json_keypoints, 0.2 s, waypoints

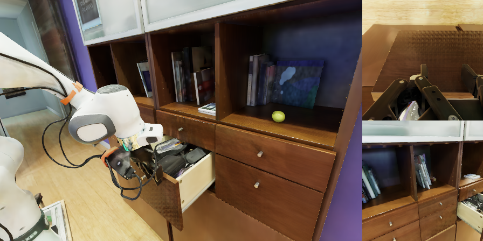R 382 -131 -155, 23 3 -97, -16 99 0, 51. Camera 177 -605 252, 55 75 -36, 79 -61 -7
{"arm": {"points": [354.5, -134.5, -38.6, 387.7, -165.4, -155.2, 376.5, -95.7, -155.4]}}

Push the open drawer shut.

{"arm": {"points": [391.5, -127.0, -46.5, 426.3, -156.8, -162.8, 415.2, -87.4, -162.7]}}
